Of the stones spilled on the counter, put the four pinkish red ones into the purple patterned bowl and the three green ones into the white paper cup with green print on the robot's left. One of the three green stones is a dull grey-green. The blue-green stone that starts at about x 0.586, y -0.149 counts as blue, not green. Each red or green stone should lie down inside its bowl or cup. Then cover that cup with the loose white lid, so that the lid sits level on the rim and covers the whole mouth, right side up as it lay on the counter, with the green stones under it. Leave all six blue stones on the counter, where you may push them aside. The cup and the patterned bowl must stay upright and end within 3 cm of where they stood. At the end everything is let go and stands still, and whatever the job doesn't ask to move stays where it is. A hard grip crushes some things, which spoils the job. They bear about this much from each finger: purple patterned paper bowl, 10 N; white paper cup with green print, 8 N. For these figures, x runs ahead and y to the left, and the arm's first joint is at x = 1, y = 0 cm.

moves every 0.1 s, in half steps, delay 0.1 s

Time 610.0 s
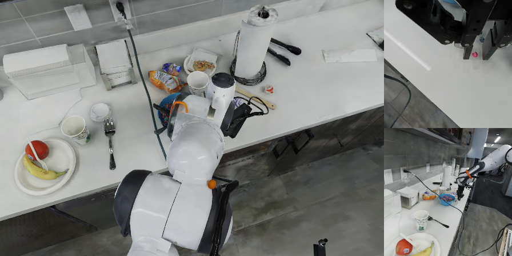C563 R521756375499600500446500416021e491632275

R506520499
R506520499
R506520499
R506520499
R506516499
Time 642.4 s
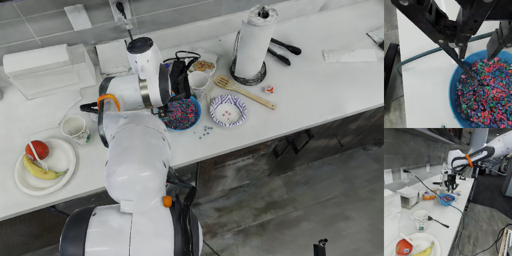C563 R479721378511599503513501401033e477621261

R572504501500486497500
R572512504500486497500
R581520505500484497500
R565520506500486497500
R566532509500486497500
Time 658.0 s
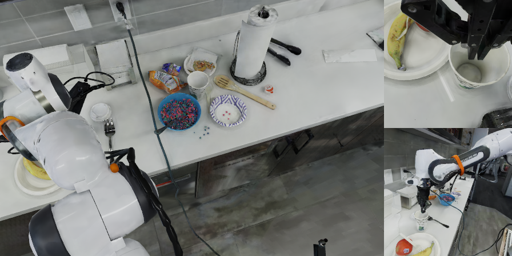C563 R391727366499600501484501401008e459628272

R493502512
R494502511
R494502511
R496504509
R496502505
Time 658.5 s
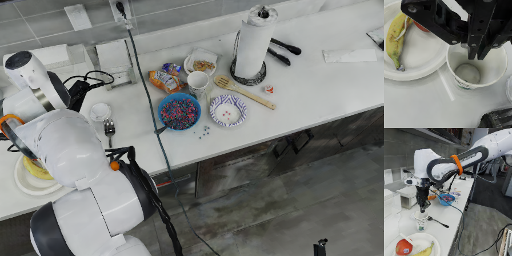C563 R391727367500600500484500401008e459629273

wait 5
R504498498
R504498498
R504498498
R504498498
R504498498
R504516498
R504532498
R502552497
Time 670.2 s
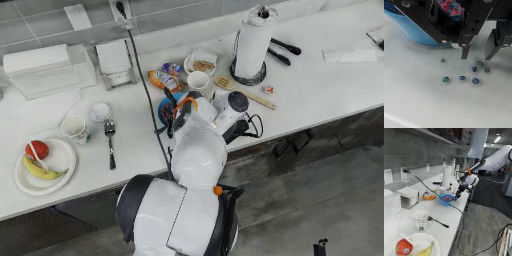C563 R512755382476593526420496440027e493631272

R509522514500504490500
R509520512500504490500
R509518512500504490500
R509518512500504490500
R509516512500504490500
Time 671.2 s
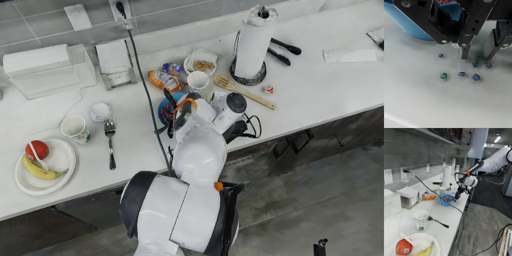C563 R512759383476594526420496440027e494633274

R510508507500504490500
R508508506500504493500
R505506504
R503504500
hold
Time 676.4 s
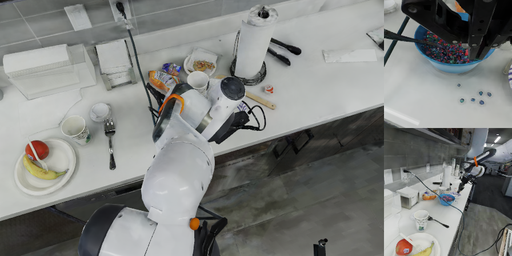C563 R506729373481595525421500438007e483619255

R435472469494502495493
R437480478495502494493
R430482483494502495493
R415482487494502495493
R432484491495504496493
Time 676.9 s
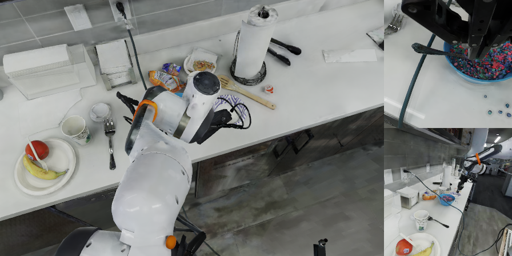C563 R492723368483596520423500436007e477616248

R426484495496502495493
R424488495496502495493
R412488497495502496493
R430492497
R427492501495502496494
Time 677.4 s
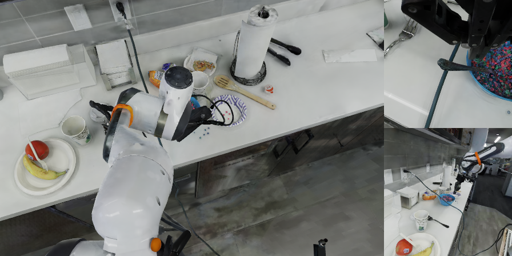C563 R477721367485597517424500435007e473615246

R424494501496502495493
R412494504495502494493
R428494506
R424492508497502498493
R420492513497502498493
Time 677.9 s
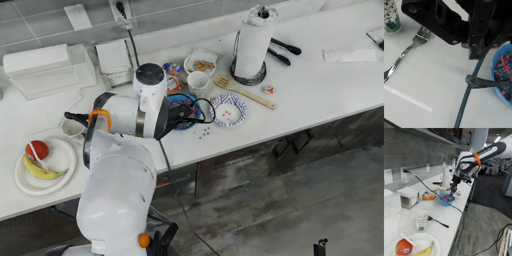C563 R463721366489598515425501433007e471615245

R411492516495502496493
R427492518
R422494521496502499493
R416498525494502498493
R405500527494500498493
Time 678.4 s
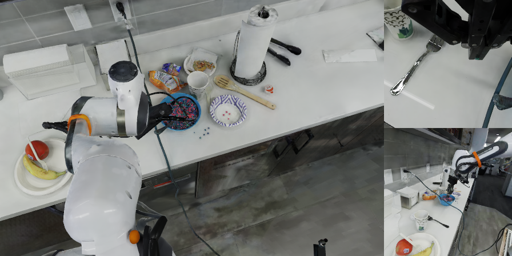C563 R450720365491599512427502432007e469615246

R420500528
R415502527494502501493
R414500526493502500493
R403500527493502500493
R418500526
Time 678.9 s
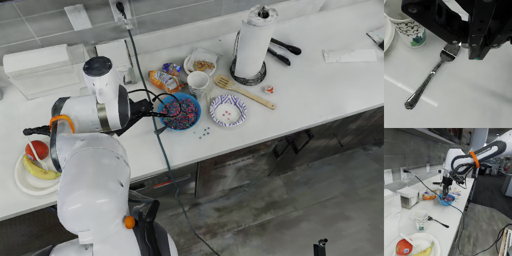C563 R436720366494599509428502430007e468616250

R414502526496502499493
R411504526494502498493
R399506525494500498493
R415504524494502501493
R412510524493502500493
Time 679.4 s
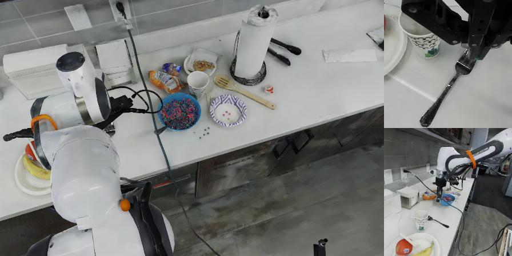C563 R422720366496600507430502429007e466618256

R410514523494502498493
R402516522492502497493
R394520518492500497493
R400522518491500498493
R412522517491500498493
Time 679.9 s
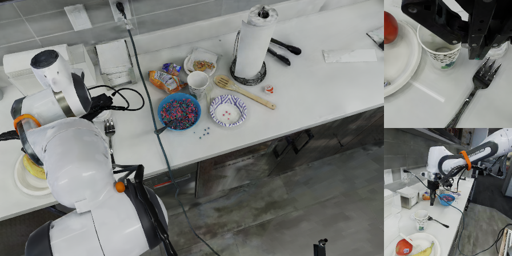C563 R407722366499600503432502427007e463622263

R437518521493502500493
R446518519
R451516519
R452516514
R453516513
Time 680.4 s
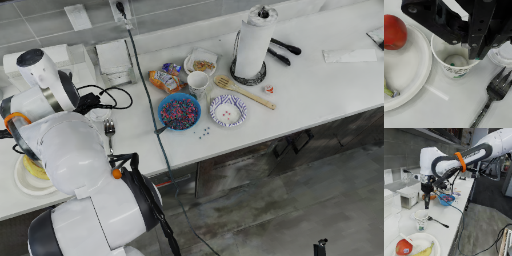C563 R399724367500600500433500426007e461626269

R457514511
R460514510
R463512510
R463514510
R463512510
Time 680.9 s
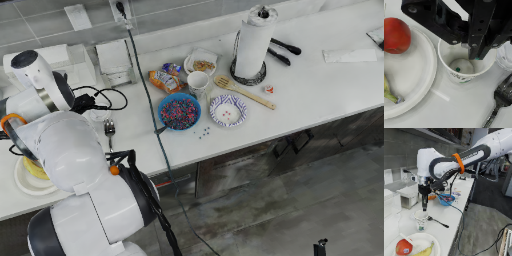C563 R394725367500600500433500426007e459627271

R469512512
R474510511
R479508512
R480508510
R480508510
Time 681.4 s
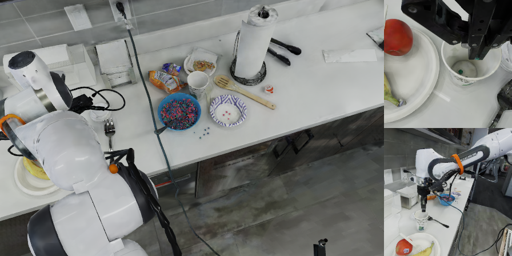C563 R393726367500600500433500426007e459628272

R480508510
R483508510
R487506508
R495504506
hold
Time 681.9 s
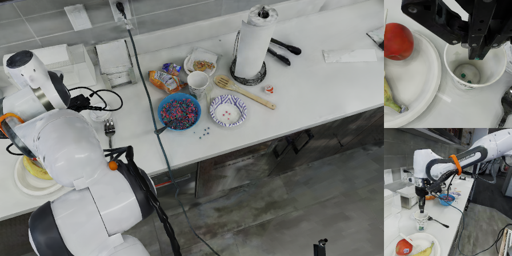C563 R390727367499600500431499427007e458629273

R503498502
R506496499
R502498497
R502498497
R502498497
R502498497
R502498497
R502498497
R502498497
R508506493
R511514488
R511522488
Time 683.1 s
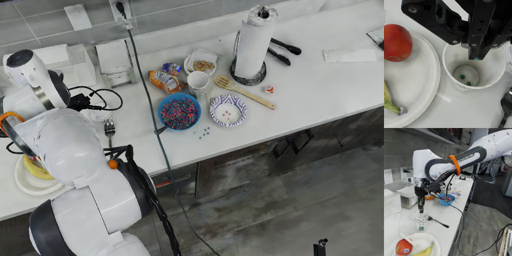C563 R390727368500600499431499428007e457630274

R510528490
R505542494
R501556498
R499562502
R495566504
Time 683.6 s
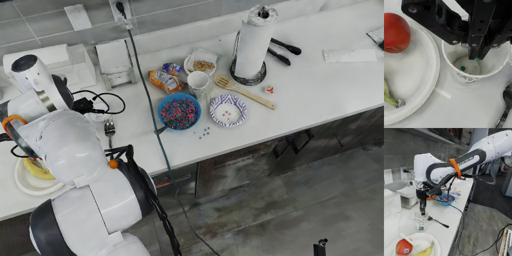C563 R392732366501600498431499428007e458630274

R491558506
R490550507
R490534507505502504493
R490522507505502504493
R491516506505502504514
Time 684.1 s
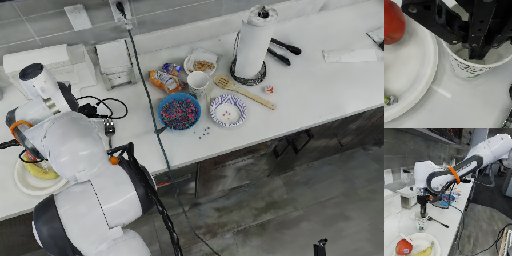C563 R392740366501600498431499427007e457632276

R491512506505500504510
R491512506505500504510
R491512506
R493512502
R496510502
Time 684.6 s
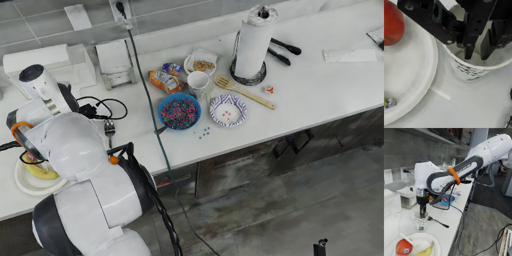C563 R392741367500600499431500427017e457632276

R499506502
hold
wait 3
R502480501
R502464501
R502430501
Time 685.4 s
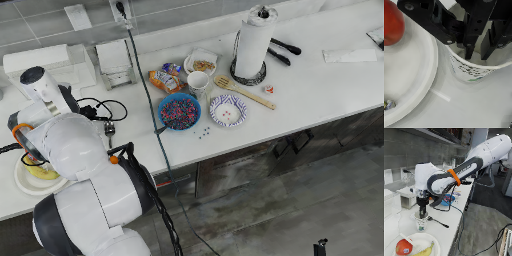C563 R391742367500600500431500427017e457632276

R503400500
R512392524496500499540
R521394546494500501540
R525430566493498502540
R529466579490498503540
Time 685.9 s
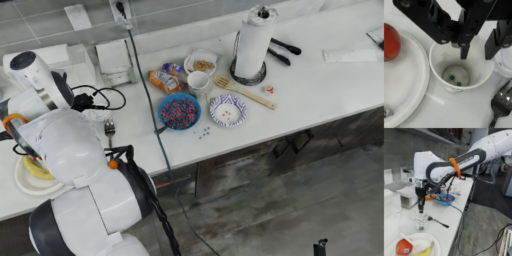C563 R393727373501600504430504429032e458631275

R525496584490496503540
R521526586490496503540
R518540586490494503535
R515540574492494501526
R511544563492494501518
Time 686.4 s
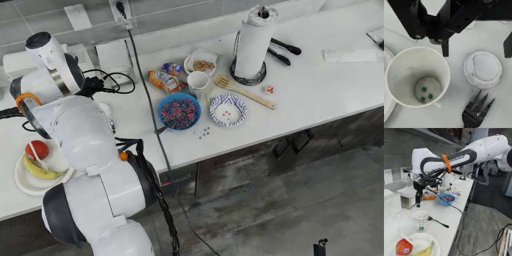C563 R400727388500600503429502429075e458638282

R506542549493494500509
R503540540493494500500
R499526524494494498500
R500522517494494498500
R500518513494494498500
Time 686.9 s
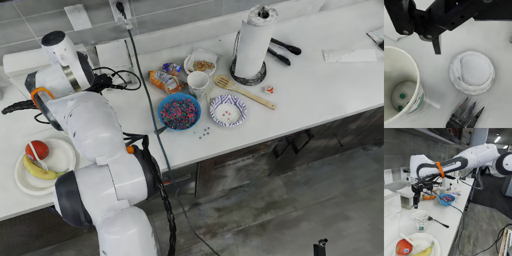C563 R402735396499600502429501430089e457646290

R500518510494494498500
R503518510494494498500
R502516507494494498500
R502514507496494499500
R502514507496494499500
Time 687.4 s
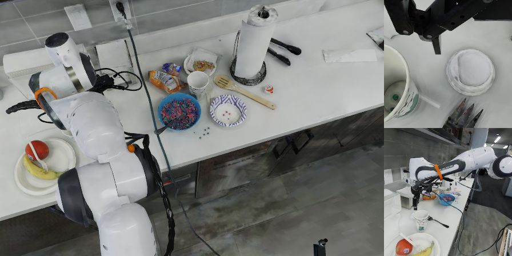C563 R402739398499600502429501430089e457650292

R501514508497494498500
R500510507497494498500
R498506506498494499500
R496502505497494500500
R498500506497494500500
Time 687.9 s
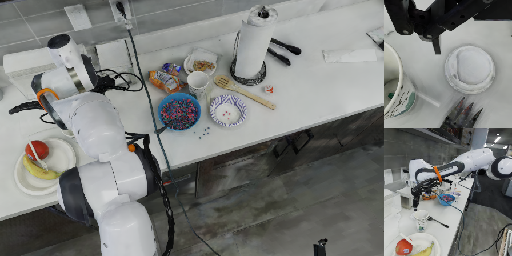C563 R402742398500600501429501429089e456651293

R498498506497494500500
R498498506497494500500
hold
hold
R498500496
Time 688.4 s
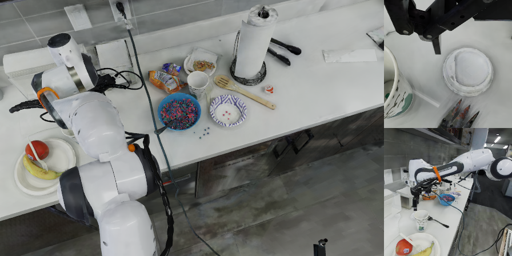C563 R402742399500600501431501428089e456652293

R498500496
R498500496
hold
hold
hold
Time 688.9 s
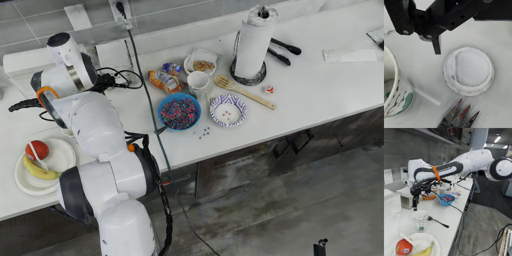C563 R402742399500600500431500427089e455653294

hold
hold
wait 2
R501512498
R501526498
R503548500
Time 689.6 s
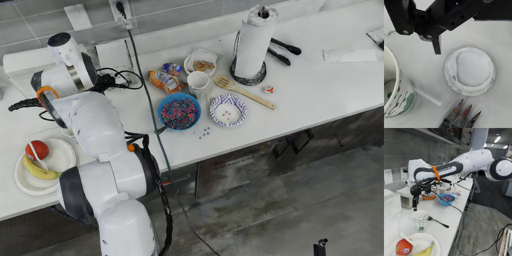C563 R402742399500600500431499428089e455653294

R500562500
R498556503
R496552505
R498544506
R498538506507500500500
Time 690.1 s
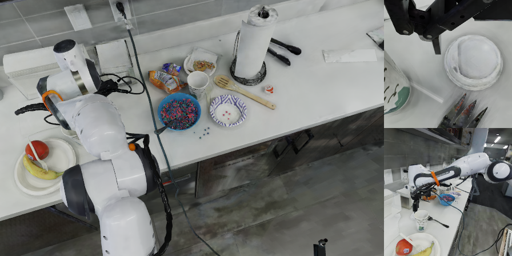C563 R403751398500600497431498428089e455656296

R498534506506498499500
R499530504506498499500
R498526506506498499500
R500520507507500500500
R500520507507500500500
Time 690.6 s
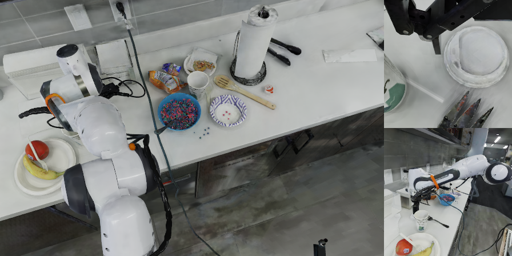C563 R402756398500600497431498428089e455658297

R500520507507500500500
R499520504506500499500
R499520504506498499500
R499516504506498499500
R500512507507498500500
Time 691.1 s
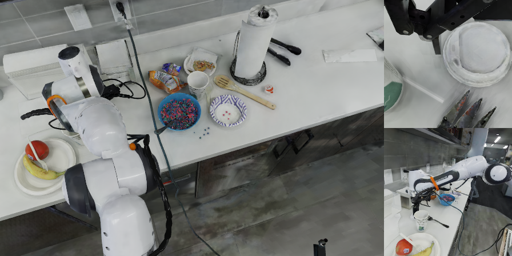C563 R402758398500600497431497428089e455659297

R500508507508500499500
R500506507508500499500
R501506506507500498500
R500506503506500499500
R503506502
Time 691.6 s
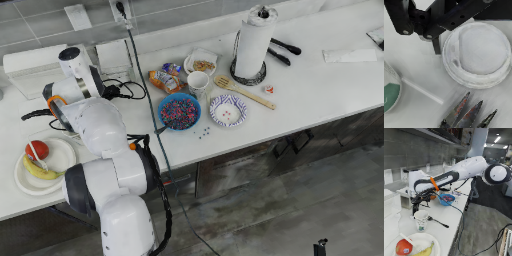C563 R402759399499600498431498428089e455660297

R504502501
R506498499
R504496498
R504494498
R504494498
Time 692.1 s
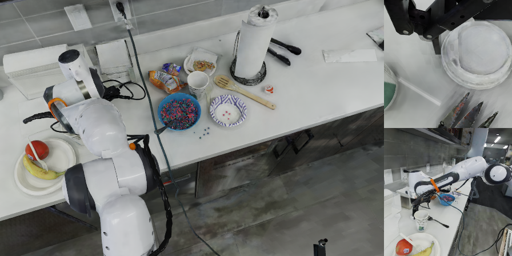C563 R402760399500600500431500427089e455660297

R502494497
R502496497
hold
hold
hold
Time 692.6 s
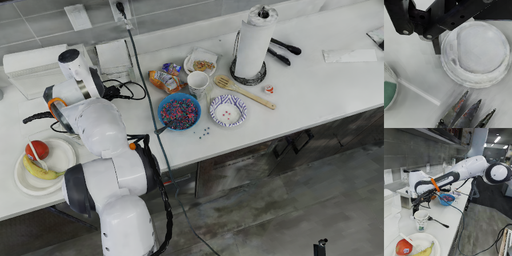C563 R403759399500600500431500428089e455659297

hold
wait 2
R497500500500500500472
R497500500500500500472
R497500500500500500474
R497500500500500500483
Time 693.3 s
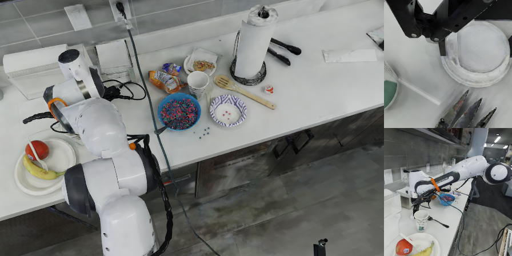C563 R403759399500600500431500428074e455658297

R499500502500500500491
R499502502500500500491
R502502501500500500491
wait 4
R499482502
R499462502
R500424500
R501390498
R504358495
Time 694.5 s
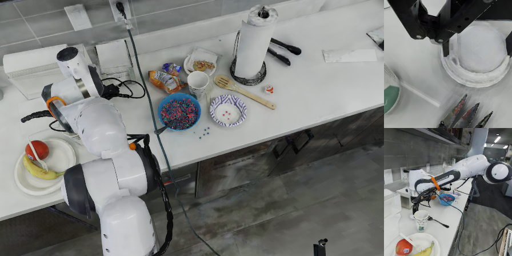C563 R402755400500600501431501428070e455657296

R502342494
R496344479
R488354466493498502490
R475400439493498502490
R465440419493498502490
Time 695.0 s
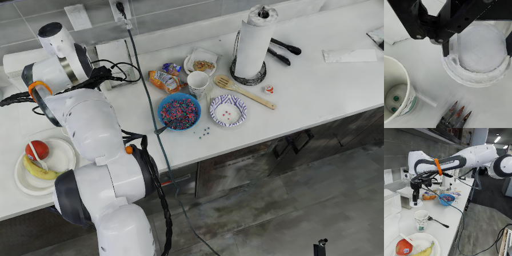C563 R402728399501600503431503428070e456648290

R468474419493498502490
R470494406493500502490
R471500401495500504490
R477500423
R480496423
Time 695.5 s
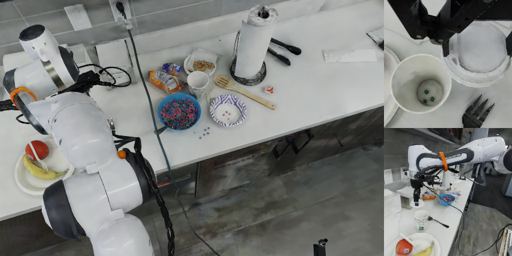C563 R396723386502600501432502427070e456639284

R481494426
R485494439
R484496441
R485498446499504504490
R487500453498504506490
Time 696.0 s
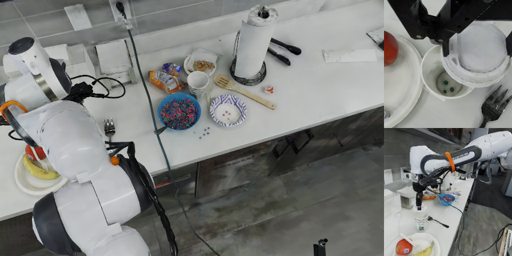C563 R393724375502600500432502427070e456633277

R487504460498502506490
R488506469500502507490
R487506473500502507490
R490504477500502507490
R490504483500502507490
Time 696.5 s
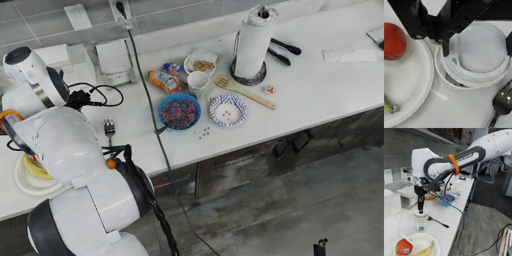C563 R392726370503600500432502427070e456631274

R492506487500502507490
R493504490498502506490
R493504492498502506490
R494502495498502506490
R492498497500502507490
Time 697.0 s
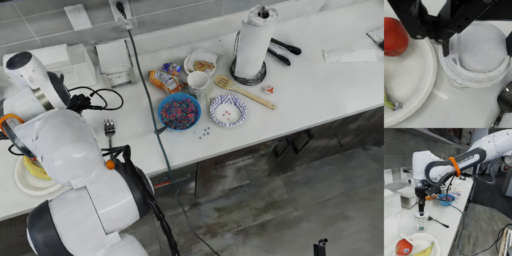C563 R391729368503600500432502427070e456630274

R491496498500502507490
R493494500500502507490
R493492500500502507490
R494492498499502504490
R495494496
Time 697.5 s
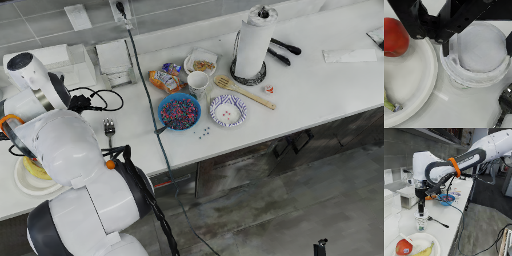C563 R391729368501600500432501427070e457630274

R497494498
R498496499
hold
hold
hold
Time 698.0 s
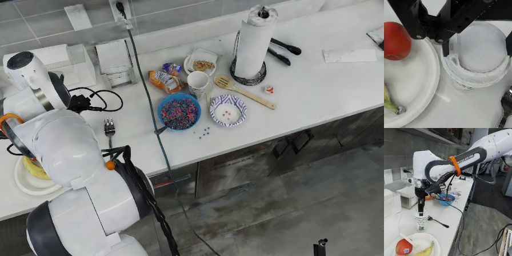C563 R390728368500600500431500428070e457630273

hold
hold
hold
hold
hold
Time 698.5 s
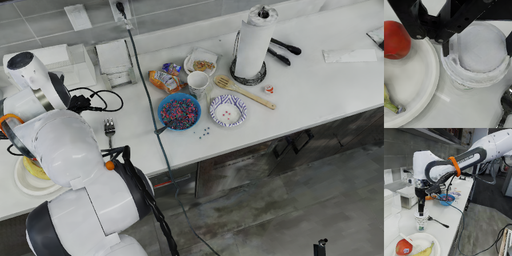C563 R390729368500600500431500428070e456630273

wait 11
R500502500
R500504500
R500506500
R500508500
R500510500
R500512500
R500514500
R500516500
R499514502
R499514502
R498512503
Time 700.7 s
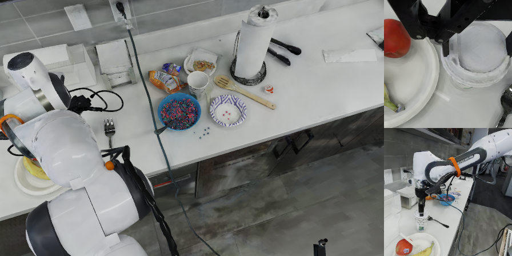C563 R391729368501600500431500427070e456630273

R498512503
R496512502
R497510500
R499508502
R499504502
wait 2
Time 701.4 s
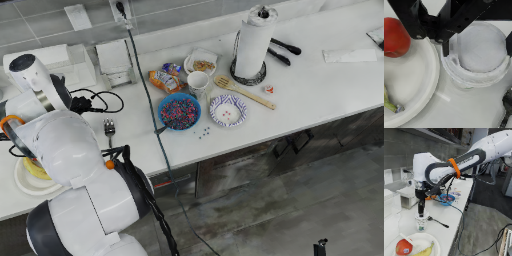C563 R390731368500600500431500427070e456630274

hold
hold
hold
R502496501
R502496501
R502496501
R502498501
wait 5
R502498501502502501519
R502498501500502500519
R502500501500502500519
R503500500500502500510
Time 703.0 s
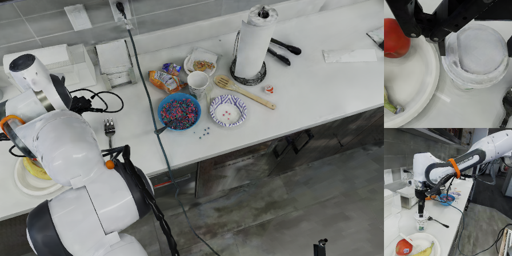C563 R390731368500600500431500427082e456630274

hold
hold
hold
hold
hold
hold
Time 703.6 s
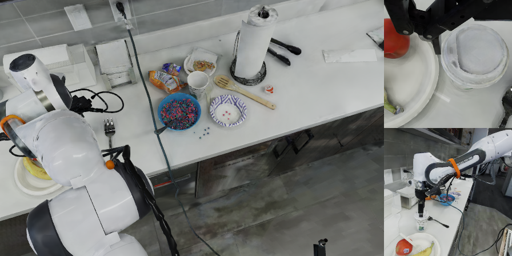C563 R390731368500600500431500428089e456630274

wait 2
R500480500
R500460500
R500434500
R500416497
R498418493
R494428491494498501500
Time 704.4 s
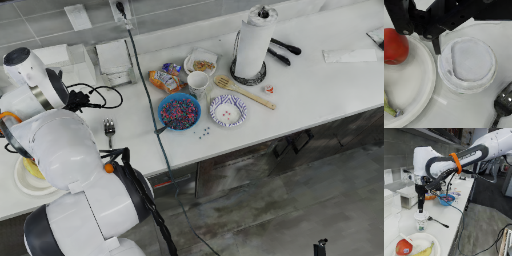C563 R391722370501600503430503428089e457628272

R491454488493498502500
R490478487490496503500
R490494487490496503500
R490500487490496503500
R488502489490496503500
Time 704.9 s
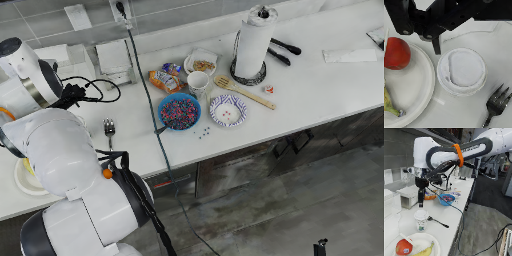C563 R392715370501600504430504429089e457627269

R488502489490496503500
R489500492493496502500
R491500498495496504500
R493502502
R498504503
